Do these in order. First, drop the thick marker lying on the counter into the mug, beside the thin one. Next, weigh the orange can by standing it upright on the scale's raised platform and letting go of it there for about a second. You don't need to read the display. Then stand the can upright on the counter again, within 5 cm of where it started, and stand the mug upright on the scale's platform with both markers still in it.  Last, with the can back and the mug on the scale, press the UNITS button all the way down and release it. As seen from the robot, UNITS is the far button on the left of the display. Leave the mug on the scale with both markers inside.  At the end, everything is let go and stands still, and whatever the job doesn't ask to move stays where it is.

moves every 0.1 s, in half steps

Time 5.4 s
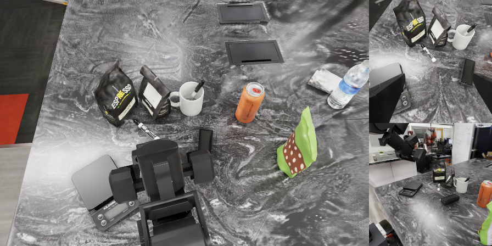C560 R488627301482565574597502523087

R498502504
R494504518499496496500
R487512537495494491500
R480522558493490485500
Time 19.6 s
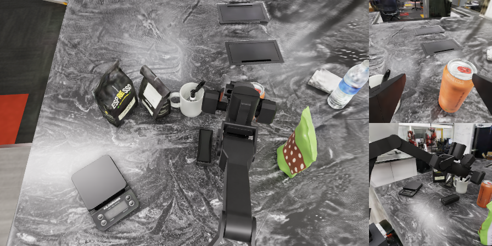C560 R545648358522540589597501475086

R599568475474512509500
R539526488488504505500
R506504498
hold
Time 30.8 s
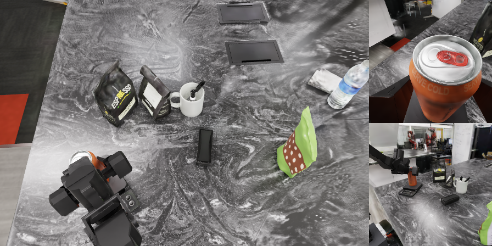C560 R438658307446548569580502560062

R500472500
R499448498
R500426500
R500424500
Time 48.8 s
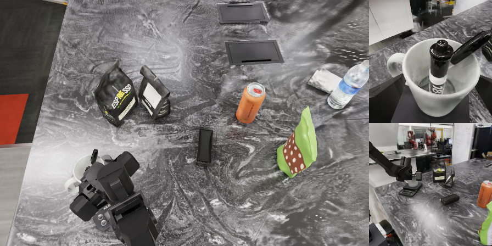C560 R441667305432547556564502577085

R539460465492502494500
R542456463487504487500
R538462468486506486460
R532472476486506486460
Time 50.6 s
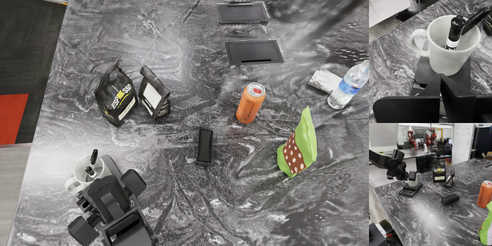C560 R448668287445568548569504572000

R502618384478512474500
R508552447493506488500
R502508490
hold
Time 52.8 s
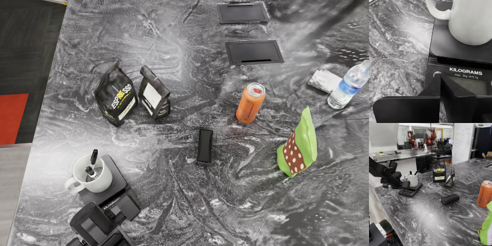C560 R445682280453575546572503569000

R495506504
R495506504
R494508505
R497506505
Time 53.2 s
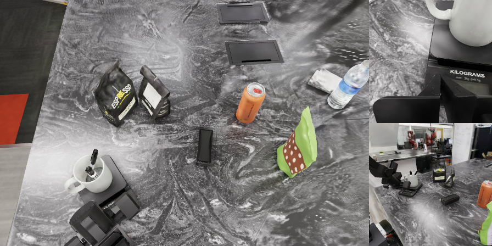C560 R444683281453575546572503569000

R495506504
R497508505
R497506505
R497506505
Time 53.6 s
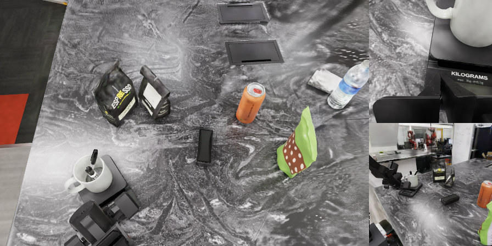C560 R443684281453575546572503569000

R497508503
R498508501
R500508500
R500510500
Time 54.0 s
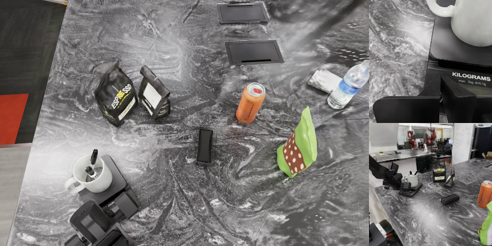C560 R443686282453575546572503569000

R500508500
R500506500
R502506499
R502506499
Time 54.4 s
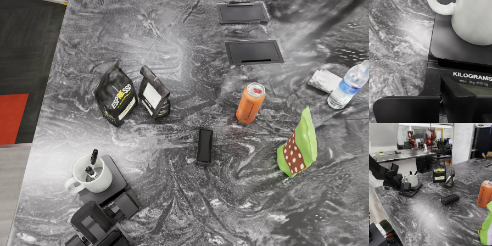C560 R443686282453575547572503569000

R500508500
R502510499
R502502499
R500500500
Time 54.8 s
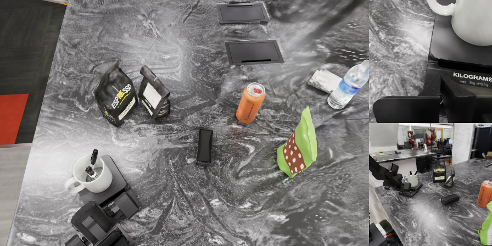C560 R442686282452574547572503569000

R500500500
hold
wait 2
R502504499
R502506499
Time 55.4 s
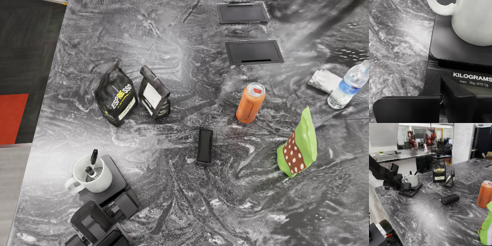C560 R442686282452575547572503569000

R502508499
R500500500
hold
hold
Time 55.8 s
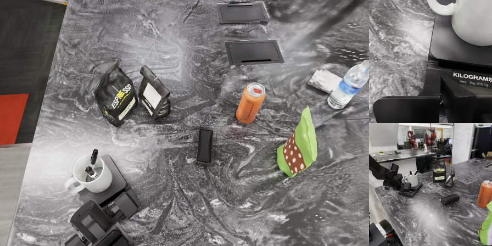C560 R442686282453575547572503569000

hold
R505488496
R508476491
R519456482501500502540
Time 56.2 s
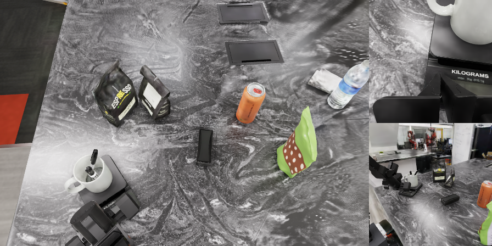C560 R444683280453575546572503569004

R524442475501500502540
R535434463501500502540
R544432456500500500540
R539444462500500500538
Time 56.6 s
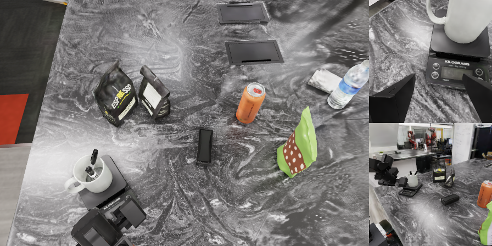C560 R451671274452575547572503569072

R530458470500500500525
R514478486
R503492495
hold
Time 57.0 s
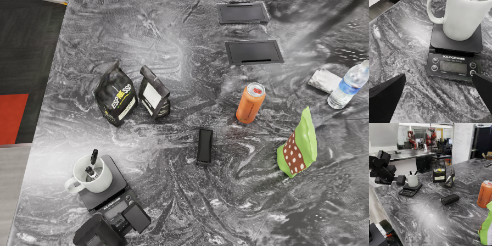C560 R453667271453575547572503569086

hold
hold
hold
hold
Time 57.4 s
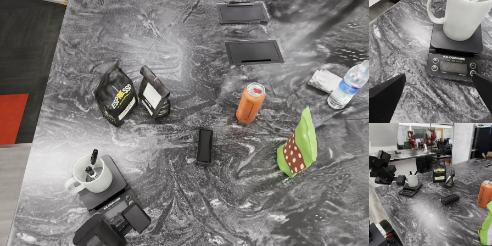C560 R453667271452575547572503569086

hold
hold
hold
hold
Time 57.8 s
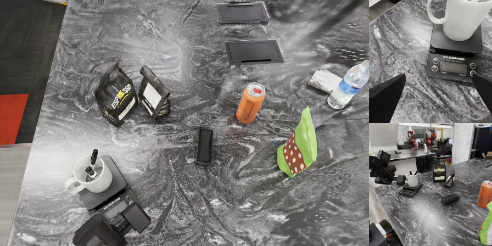C560 R453667271452575547572503569086

hold
hold
hold
hold
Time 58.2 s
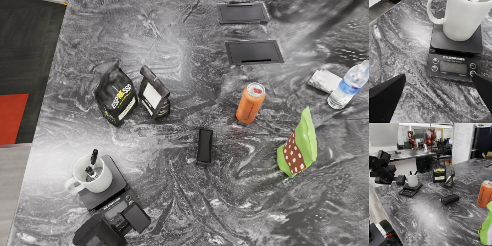C560 R453667271452574547572503569086

done
